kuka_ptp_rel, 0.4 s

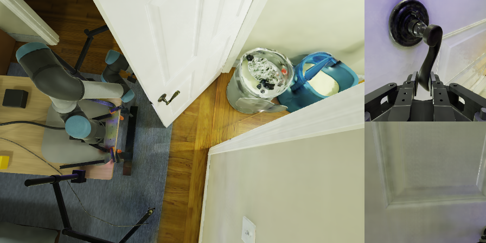R joints -139 -72 135 -194 -129 146, 398 317 151, 80 -15 -58, -48 42 -77, 17. Camera 564 -143 1323, -1 18 -98, 100 5 0

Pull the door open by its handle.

PTP_REL {A1 0.58, A2 0.11, A3 -0.08, A4 0.28, A5 -0.33, A6 0.50}
GRIP(0.0)
